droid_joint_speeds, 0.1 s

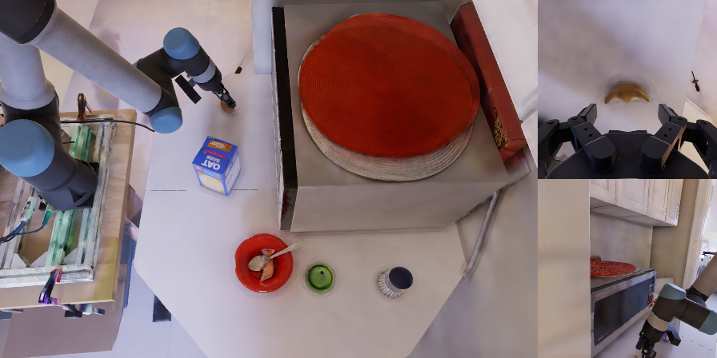R joints -165 -69 134 -174 -84 163, 437 279 56, 28 18 -94, -54 84 0, 85. Camera 515 -454 925, 4 44 -90, 100 -8 1

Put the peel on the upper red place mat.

[0.02, 0.42, -0.11, -0.31, 0.00, -0.02, 0.00]
